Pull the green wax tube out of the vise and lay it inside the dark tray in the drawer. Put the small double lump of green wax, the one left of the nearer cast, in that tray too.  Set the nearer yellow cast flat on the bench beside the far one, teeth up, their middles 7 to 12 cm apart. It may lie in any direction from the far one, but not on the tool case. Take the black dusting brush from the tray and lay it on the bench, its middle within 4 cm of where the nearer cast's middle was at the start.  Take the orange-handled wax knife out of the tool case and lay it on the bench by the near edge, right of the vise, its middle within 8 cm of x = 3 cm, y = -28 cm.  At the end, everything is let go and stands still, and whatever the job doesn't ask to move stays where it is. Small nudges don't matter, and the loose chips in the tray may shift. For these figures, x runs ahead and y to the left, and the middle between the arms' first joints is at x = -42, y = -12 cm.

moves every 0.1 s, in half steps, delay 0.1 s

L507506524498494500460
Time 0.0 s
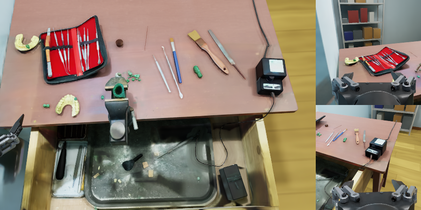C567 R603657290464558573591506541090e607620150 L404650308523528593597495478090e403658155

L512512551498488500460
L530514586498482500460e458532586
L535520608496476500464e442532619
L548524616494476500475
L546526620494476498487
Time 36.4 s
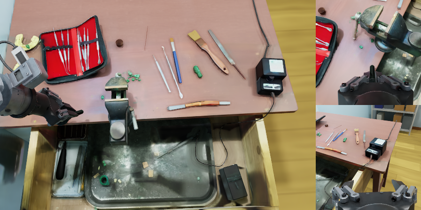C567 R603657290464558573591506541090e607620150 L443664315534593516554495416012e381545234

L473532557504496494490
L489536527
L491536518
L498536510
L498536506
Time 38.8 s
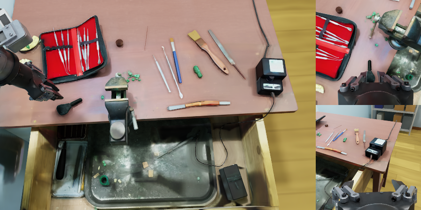C567 R603657290464558573591506541090e607620150 L435652322525596511556495417025e392536237

L494502498
hold
hold
hold
hold
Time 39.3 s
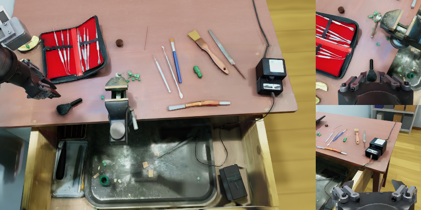C567 R603657290464558573591506541090e607620150 L434652322524596511556496417025e394534236

hold
hold
hold
hold
hold
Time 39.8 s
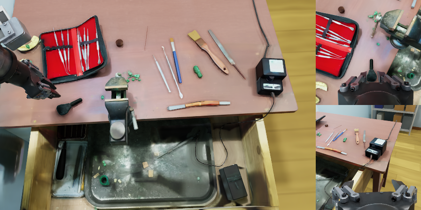C567 R603657290464558573591506541090e607620150 L434652322524596511556496417025e394534236

hold
hold
hold
hold
hold
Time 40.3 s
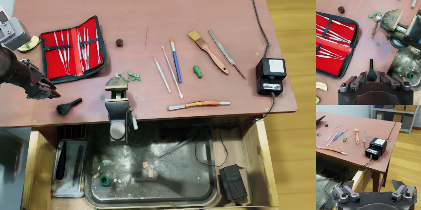C567 R603657290464558573591506541090e607620150 L434652322524596511556496417025e394534236

done
